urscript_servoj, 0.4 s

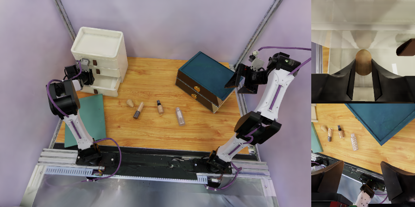R joints -27 99 116 -92 -38 -19, 313 -359 302, 45 45 -77, 6 -88 -48, 85. L joints 23 117 69 14 24 16, 504 449 64, 85 -9 -52, -11 -99 0, 29. Camera -182 6 949, 51 1 -86, 5 -100 3
servoj([-0.4739, 1.7333, 2.0236, -1.6131, -0.6575, -0.3276]) # right
rq_move(1) # right
servoj([0.3950, 2.0443, 1.2008, 0.2372, 0.4194, 0.2765]) # left
rq_move(168) # left

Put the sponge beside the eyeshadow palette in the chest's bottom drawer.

servoj([0.3950, 2.0443, 1.2008, 0.2372, 0.4181, 0.2765]) # left
rq_move(132) # left
